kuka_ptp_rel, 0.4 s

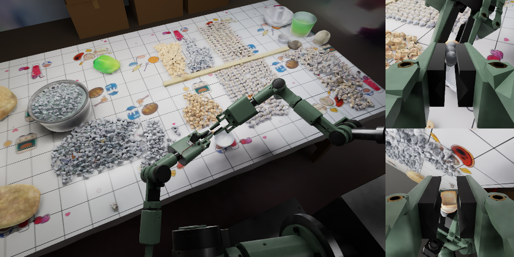R joints 142 -104 -71 -44 50 83 62, 515 108 108, -5 89 -45, -83 -29 -48, 13. L joints 73 87 -84 -98 -65 55 48, 497 149 119, 38 -87 -31, -91 -40 1, 7. Camera 3 437 973, 53 -23 -82, -40 -92 0

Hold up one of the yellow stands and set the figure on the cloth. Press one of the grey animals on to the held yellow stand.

R: PTP_REL {A1 0.00, A2 -0.05, A3 0.16, A4 -0.01, A5 -0.13, A6 0.02, A7 -0.05}
R: GRIP(0.0)
L: PTP_REL {A1 -0.77, A2 0.65, A3 0.33, A4 1.23, A5 0.44, A6 -0.38, A7 0.29}
L: GRIP(0.0)
